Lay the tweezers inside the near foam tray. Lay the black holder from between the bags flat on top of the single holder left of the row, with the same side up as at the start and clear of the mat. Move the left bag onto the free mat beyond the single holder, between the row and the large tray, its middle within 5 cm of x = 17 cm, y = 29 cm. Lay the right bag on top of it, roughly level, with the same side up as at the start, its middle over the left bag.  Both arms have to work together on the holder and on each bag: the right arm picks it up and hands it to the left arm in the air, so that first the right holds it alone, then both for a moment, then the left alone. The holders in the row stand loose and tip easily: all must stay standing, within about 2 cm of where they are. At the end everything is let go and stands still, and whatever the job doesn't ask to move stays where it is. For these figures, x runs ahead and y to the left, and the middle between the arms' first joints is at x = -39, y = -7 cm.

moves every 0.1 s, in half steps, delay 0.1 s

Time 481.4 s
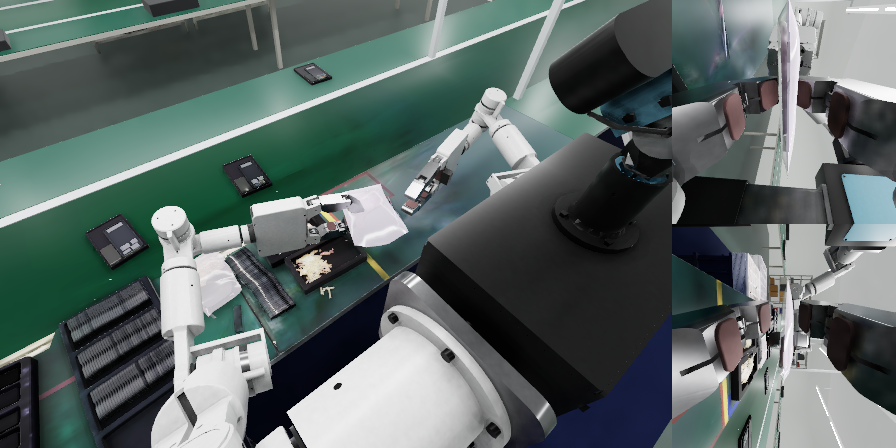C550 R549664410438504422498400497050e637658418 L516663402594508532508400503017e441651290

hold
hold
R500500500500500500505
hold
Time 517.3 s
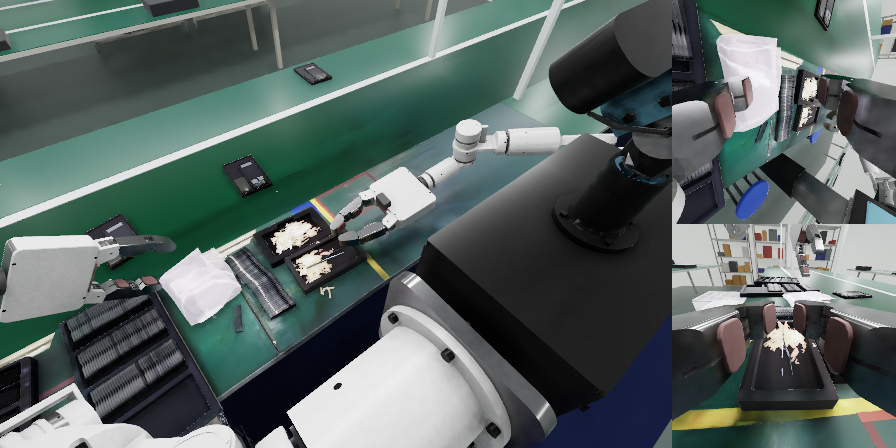C550 R505678397414518452451499587032e673635432 L394667362550567555545425549101e397622251

R560492540495512506500e568512453
R531496518498506503505
R508500506497502500505
hold
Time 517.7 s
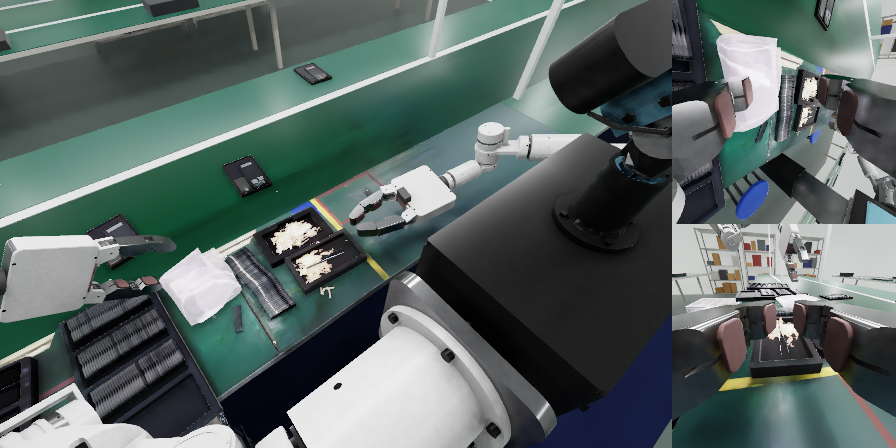C550 R513677401411514456456499590025e684636426 L394667362550567555545425549101e397622251

hold
R501500498500500500506
hold
hold
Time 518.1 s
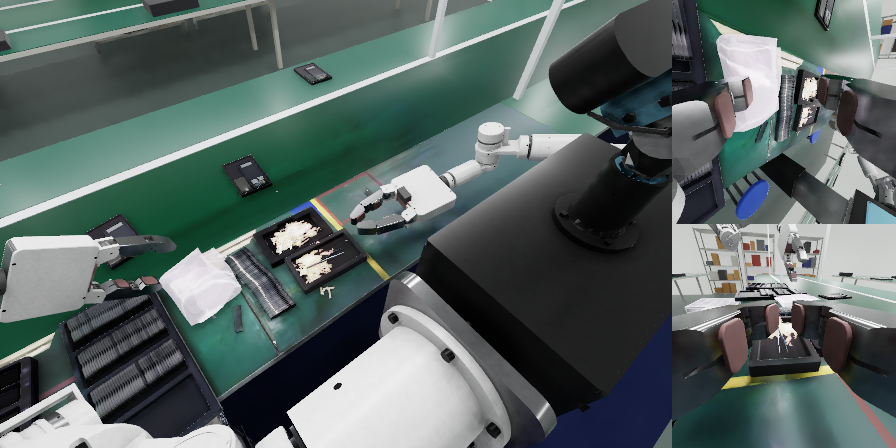C550 R513677402411514457456500590025e684636426 L394667362550567555545425549101e397622251

R500500500500500500508
hold
hold
R500500500500500500508
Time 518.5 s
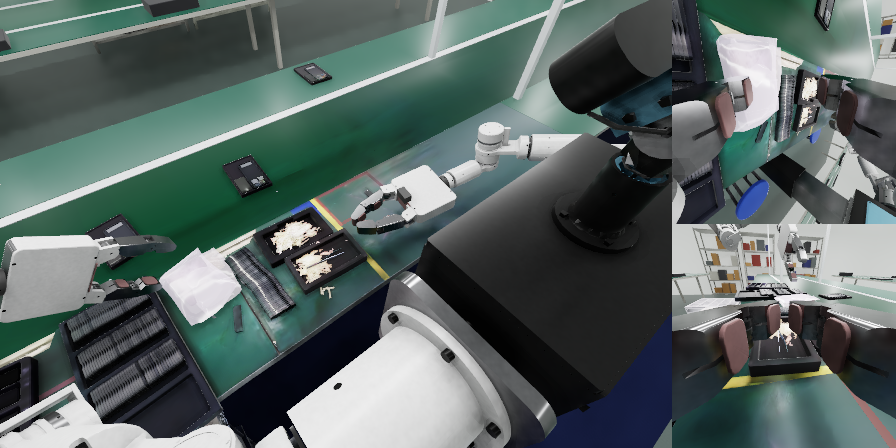C550 R513677402411514457456500590028e684636426 L394667362550567555545425549101e397622251

hold
hold
R500500500500500500506
hold
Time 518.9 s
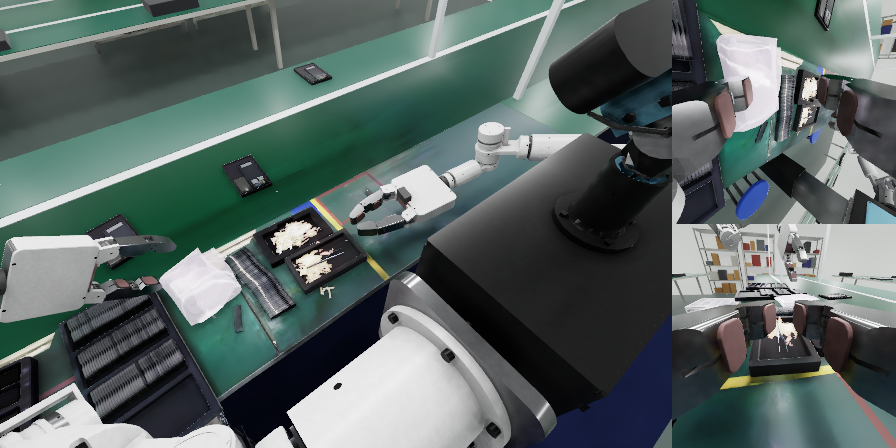C550 R513677402411514457456500590031e684636426 L394667362550567555545425549101e397622251

hold
R500500500500500500506
R500500500500500500505
hold
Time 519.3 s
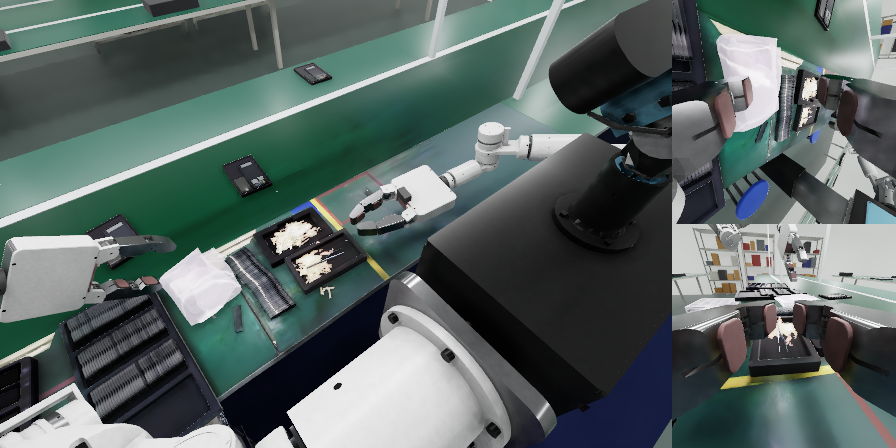C550 R513677402411514457456500590024e684636426 L394667362550567555545425549101e397622251

R500500500500500500505
hold
hold
hold
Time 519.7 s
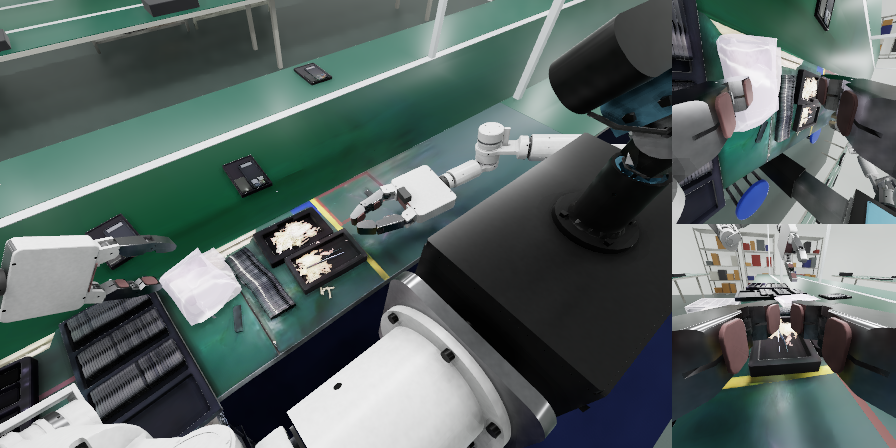C550 R513677402411514457456500590026e684636426 L394667362550567555545425549101e397622251

R500500500500500500506
hold
hold
R500500500500500500508
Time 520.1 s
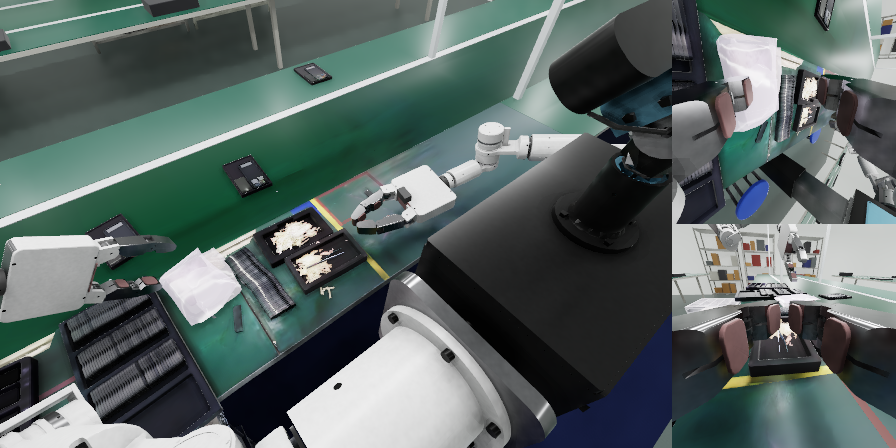C550 R513677402411514457456500590028e684636426 L394667362550567555545425549101e397622251

hold
hold
R500500500500500500507
hold
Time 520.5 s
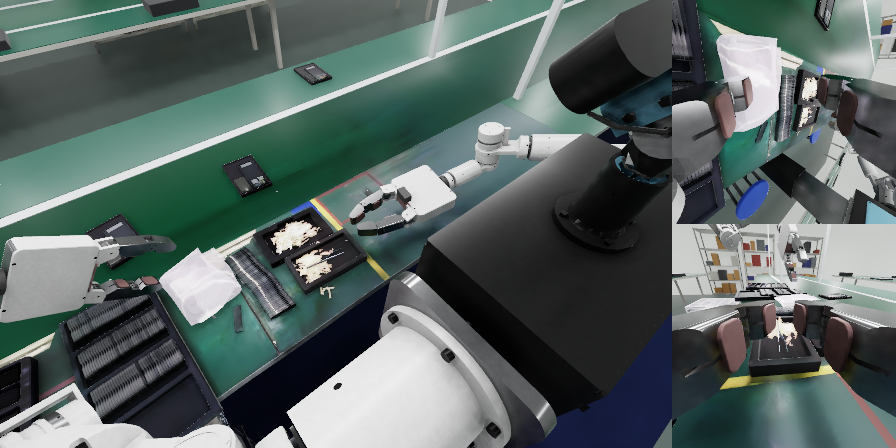C550 R513677402411514457456500590032e684636426 L394667362550567555545425549101e397622251

hold
R500500500500500500506
hold
hold
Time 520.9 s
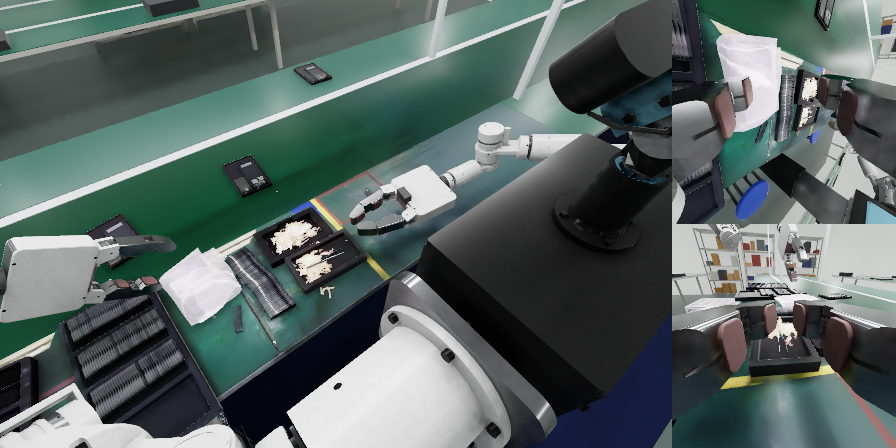C550 R513677402411514457456500590027e684636426 L394667362550567555545425549101e397622251

R500500500500500500506
R500500500500500500505
hold
R500500500500500500505
